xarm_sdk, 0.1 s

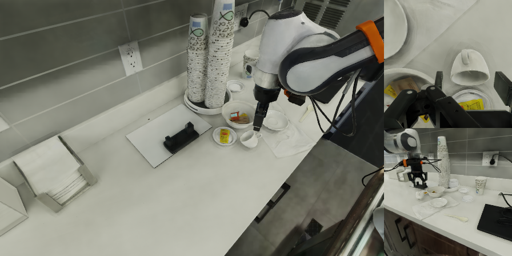R 484 113 115, -7 -4 -100, -45 89 -1, 64. Camera 265 600 607, 52 -43 -74, -63 -78 1
arm.set_servo_cartesian([484.3, 112.6, 115.1, -179.6, -4.8, -153.4])
arm.set_gripper_position(615)

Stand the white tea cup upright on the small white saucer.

arm.set_servo_cartesian([493.3, 125.0, 107.9, -179.9, -8.8, -153.4])
arm.set_gripper_position(763)
